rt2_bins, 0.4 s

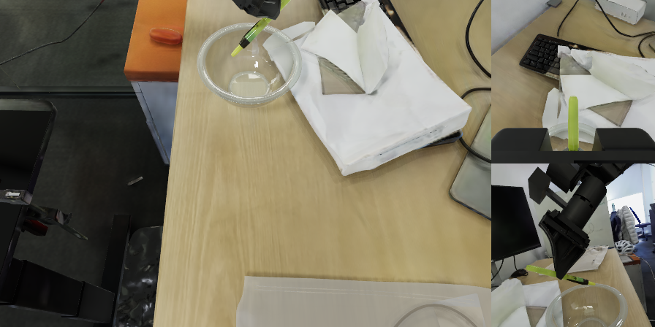R 523 212 163, 66 36 -66, 48 -88 -1, 9. Camera 451 -234 542, 4 45 -89, 100 -7 0

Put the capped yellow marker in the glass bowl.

0 128 128 127 128 129 128 255
